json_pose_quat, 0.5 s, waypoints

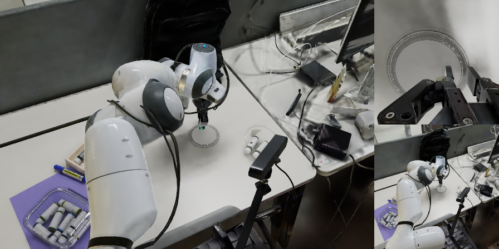R 583 -434 26, -3 1 -100, 94 -35 -4, 20. Camera -171 6 1002, 59 -30 -75, -44 -90 0
{"arm": {"position": [0.583, -0.434, 0.026], "rotation": [0.013, -0.821, -0.571, 0.012], "gripper": 0.020}}

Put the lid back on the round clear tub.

{"arm": {"position": [0.594, -0.441, 0.015], "rotation": [0.000, -0.821, -0.571, 0.000], "gripper": 0.000}}
